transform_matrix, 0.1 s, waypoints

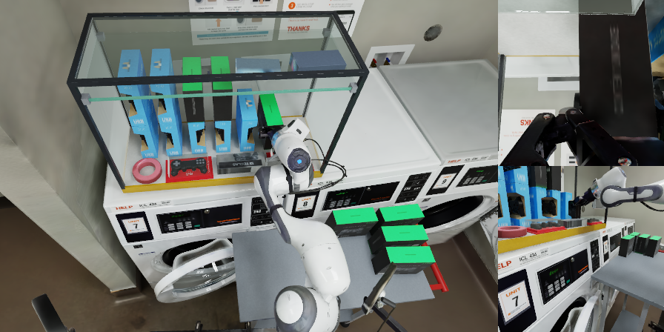R 813 -204 150, 86 7 -51, -8 100 0, 62. Camera 4 -12 1028, 58 -8 -81, -5 -100 7
matrix: -0.509 -0.083 0.857 0.813 -0.042 0.997 0.072 -0.204 -0.860 0.001 -0.510 0.150; gripper: 0.062

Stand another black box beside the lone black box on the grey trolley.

matrix: -0.511 -0.078 0.856 0.811 -0.036 0.997 0.069 -0.204 -0.859 0.005 -0.512 0.152; gripper: 0.021
